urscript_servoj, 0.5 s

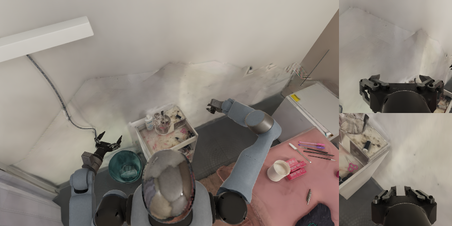R joints -139 -57 60 63 72 3 -15, 723 -279 225, 56 27 -78, 81 -36 45, 22. L joints 96 -63 -71 -135 -41 35 24, 418 317 427, 92 -28 -27, -28 -96 3, 103. Camera -101 -11 1398, 55 1 -83, -2 -100 -2
servoj([-2.4182, -0.9921, 1.0495, 1.0944, 1.2547, 0.0605, -0.2700]) # right
rq_move(201) # right
servoj([1.6808, -1.0976, -1.2384, -2.3621, -0.7090, 0.6181, 0.4214]) # left
rq_move(0) # left

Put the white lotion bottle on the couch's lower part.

servoj([-2.5942, -1.1755, 1.3695, 1.2577, 1.5472, -0.0103, 0.0218]) # right
rq_move(200) # right
